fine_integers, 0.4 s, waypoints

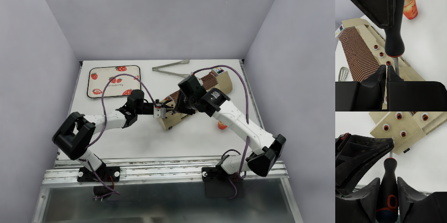R 239 -76 245, 53 28 -80, -5 -93 -36, 26. L 279 -48 177, 9 -98 -16, -86 1 -51, 0. Camera -189 -6 958, 50 -3 -86, -1 -100 3
23902,-7606,24484,-26845,2072,-7627,2582,27891,-4790,17660,10739,-17224,15409,0

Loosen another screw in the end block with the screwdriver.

23812,-7493,24445,-26867,2114,-7598,0,28139,-4767,17853,10724,-17182,15513,0
